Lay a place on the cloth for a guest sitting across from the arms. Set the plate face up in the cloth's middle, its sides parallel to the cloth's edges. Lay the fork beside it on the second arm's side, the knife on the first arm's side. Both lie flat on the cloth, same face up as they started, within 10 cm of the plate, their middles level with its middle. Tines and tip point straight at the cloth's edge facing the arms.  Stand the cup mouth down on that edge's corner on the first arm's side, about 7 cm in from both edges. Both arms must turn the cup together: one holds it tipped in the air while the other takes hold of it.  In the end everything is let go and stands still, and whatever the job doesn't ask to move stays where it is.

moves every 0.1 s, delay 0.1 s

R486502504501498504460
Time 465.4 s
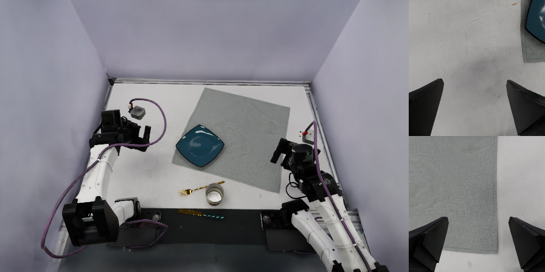C560 R580697345514558580596512474082 L433703365523575562594499467082

R471504509502497509460
R449510512500490514460
R435515514499485516482
R429518515499482519487
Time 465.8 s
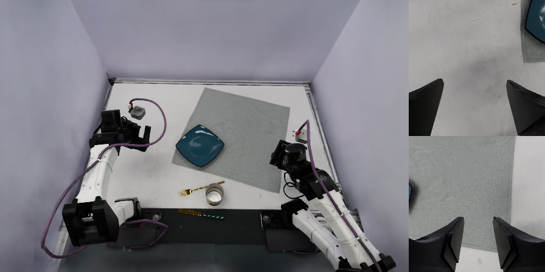C560 R569700347502561579597519483030 L433703365523575562594499467082

R425517515499479522500
R424514516499478525500
R422510516500477526500
R422511515499477526500
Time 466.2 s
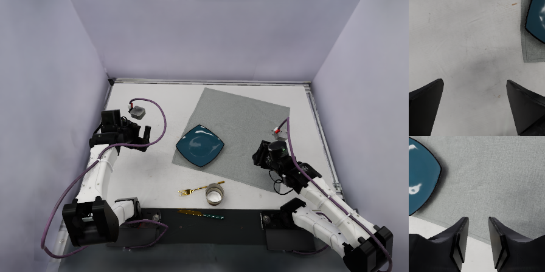C560 R550709350476565572594534500027 L433703365523575562594499467082

R423512514499477525500
R428514511499480521500
R433515508499483518500
R445508505500487514500
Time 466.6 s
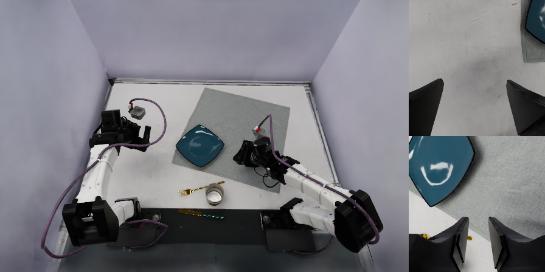C560 R532720353455567559587548513027 L433703365523575562594499467082

R458504505501491511500
R473495505503495509500
R481488506505497508500
R486485505505498507500
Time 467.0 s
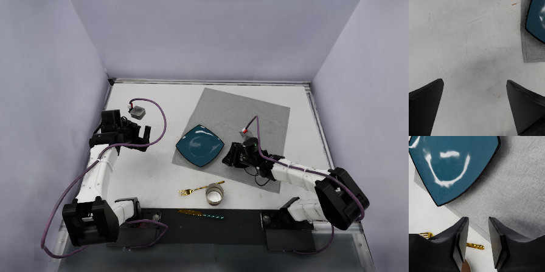C560 R524725354448566554583553517027 L433703365523575562594499467082

R489487504504498505500
R491489503503498504500
R491489502503499504500
R492490502503499504500
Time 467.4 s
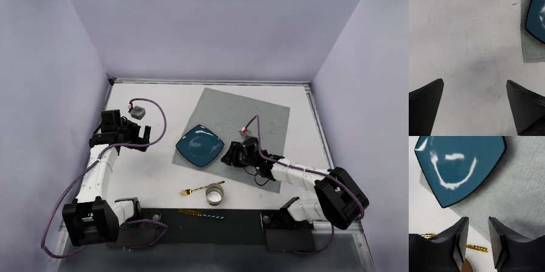C560 R523724354446564554582554518027 L433703365523575562594499467082

R494491503503499503500
R497493503
R499495503
R500497502
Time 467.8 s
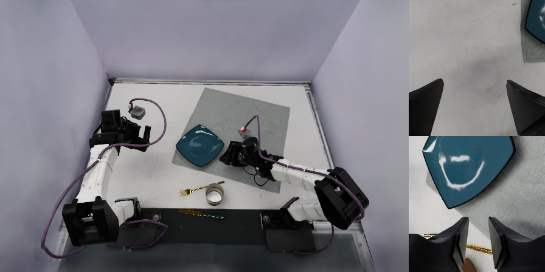C560 R521722354444562555581556520027 L433703365523575562594499467082

R500498501
hold
hold
hold
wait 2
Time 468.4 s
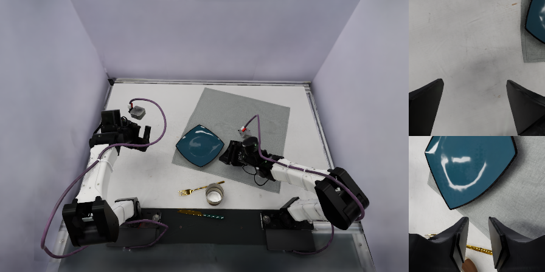C560 R521721354443561555580556520027 L433703365523575562594499467082

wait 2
R500503501497503504500
R499506502495506508500
R498507502494507509500
R499513500491509513500
R501519498488510515500
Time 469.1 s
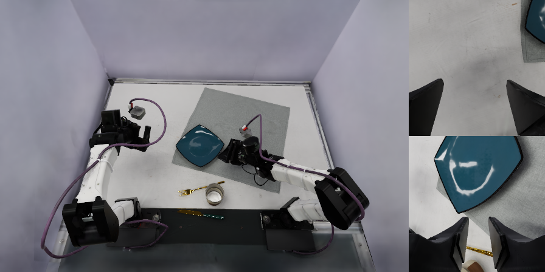C560 R519720356441557557576563516027 L433703365523575562594499467082

R502519497489508512500
R500516498489509514500
R498511500489510517500
R499513500487512520500
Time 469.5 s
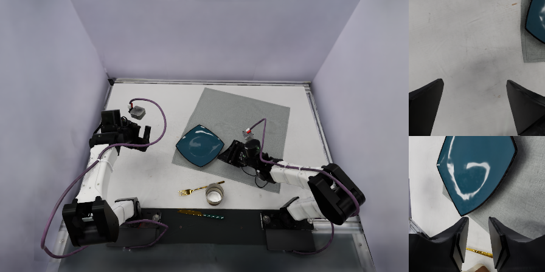C560 R518723356438553558567574504027 L433703365523575562594499467082

R500515499486513521500
R498513500486514522500
R497510501487514523500
R497508502488513522500
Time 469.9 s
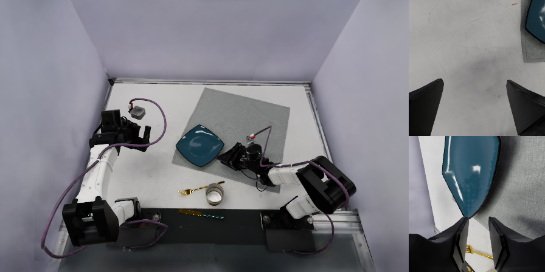C560 R518728356436549559551585485027 L433703365523575562594499467082

R498506502490512520500
R499503502493510517500
R500504501495507512500
R501506500497505507500
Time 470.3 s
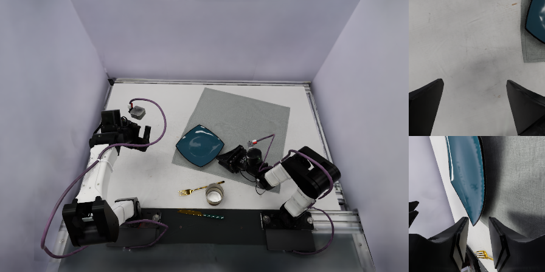C560 R517730357434543562535590474027 L433703365523575562594499467082

R502509499498503504500
R504513497
R505516496
R506517495
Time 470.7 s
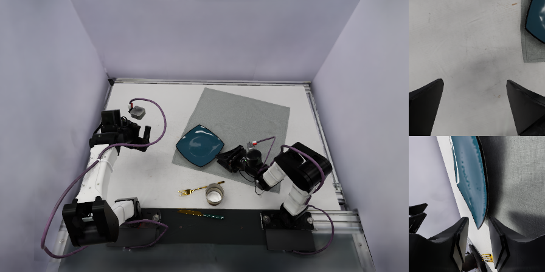C560 R516731358434541563530591473027 L433703365523575562594499467082

R506517495
R506517495
R506518495
R506517495
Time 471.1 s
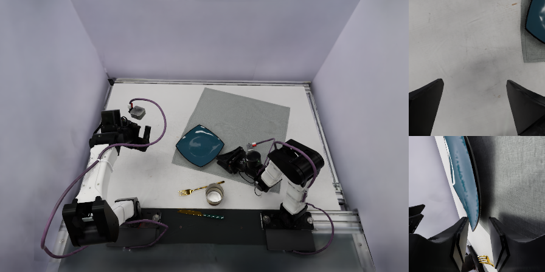C560 R516734358433541563530591473027 L433703365523575562594499467082

R506517495
R506516495
R505516495
R506519494498501498500
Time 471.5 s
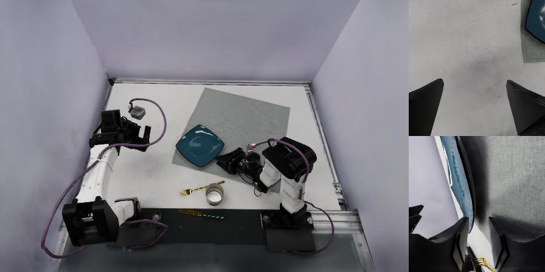C560 R516735358433539563529592474026 L433703365523575562594499467082

R500500500500500500500
R500500500500500500500
hold
R501503498
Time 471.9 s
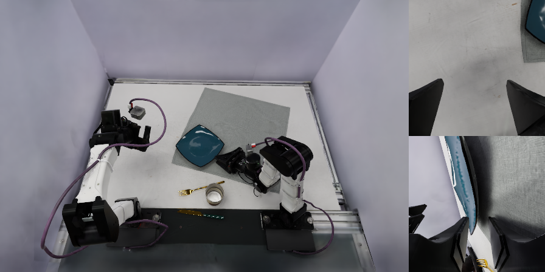C560 R515734359432536564527593476026 L433703365523575562594499467082

R502506497
R502506497
R502506497
R502506497
R502505497
R502505497
R501506498496500497500
